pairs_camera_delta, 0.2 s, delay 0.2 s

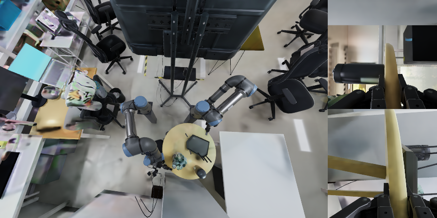R 505 304 1294, -37 89 -26, -7 -30 -95, 21. L 82 672 1204, 94 31 -16, 6 31 95, 20. Camera 2058, -5 -29 -96

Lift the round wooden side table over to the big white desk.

R: position x=-3 y=+2 z=-2 rotation rx=-1.0 ry=-0.6 rz=-0.4 grip=+15 | L: position x=-2 y=+3 z=+0 rotation rx=-0.5 ry=+0.1 rz=+0.5 grip=+15
